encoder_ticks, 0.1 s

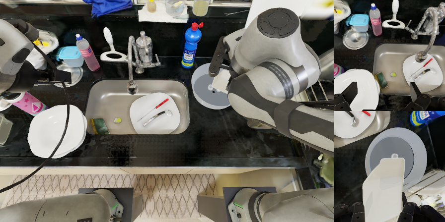R joints 14 -24 4 -150 -18 139 -38, 445 -209 412, 31 -15 -94, 87 -36 34, 51. L joints 6 -62 6 -161 0 127 7, 352 363 536, 48 -2 -88, 3 -100 4, 88. Camera 67 56 953, 42 -3 -91, -1 -100 2
2203,1773,2094,337,1841,3628,1615,51,2121,1344,2116,216,2046,3492,2128,88

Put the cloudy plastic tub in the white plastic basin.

2192,1836,2105,301,1793,3733,1634,12,2121,1344,2116,216,2046,3492,2128,88
